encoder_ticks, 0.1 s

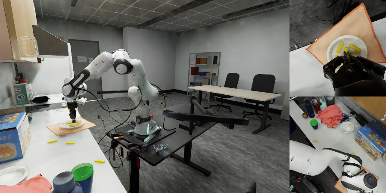R joints 25 32 -65 -123 40 129 -35, 440 -343 171, 0 1 -100, 51 86 1, 9. Camera 811 850 612, -68 -70 -21, -71 70 0
2329,2417,1304,654,2506,3518,1654,9

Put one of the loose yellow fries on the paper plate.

2329,2423,1304,656,2507,3522,1654,0
